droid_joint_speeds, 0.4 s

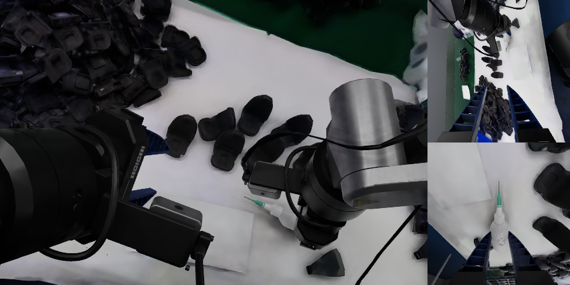R joints -81 -50 98 -112 105 -74 109, 254 -184 21, -9 -19 -98, 91 -42 0, 35. L joints -12 57 -6 -146 -108 -72 -29, 285 86 213, 28 -63 -72, -79 27 -55, 44. Camera 142 170 707, 32 -29 -90, -9 -96 27

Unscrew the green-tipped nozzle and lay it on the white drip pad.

[-0.03, -0.06, -0.02, -0.09, 0.00, 0.00, 0.03, 1.00, -0.08, -0.01, -0.07, 0.00, -0.03, -0.03, -0.03, 0.58]
